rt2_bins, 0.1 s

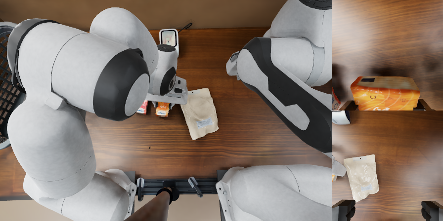R 323 -242 321, -3 0 -100, 2 -100 -1, 78. L 333 48 41, -41 6 -91, -15 -99 0, 48. Camera 23 29 896, 32 1 -95, -2 -100 -1

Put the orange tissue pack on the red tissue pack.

0 128 128 128 128 128 128 0 128 128 126 129 128 127 128
